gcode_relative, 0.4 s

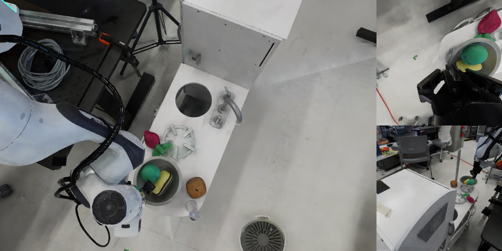R 588 -242 121, 1 1 -100, 29 96 1, 13. Camera 702 -129 1021, -10 19 -98, 89 46 0

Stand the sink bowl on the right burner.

G91 G1 X0.5 Y-1.2 Z-9.1 A0.4 B0.2 C-0.6 S0.0
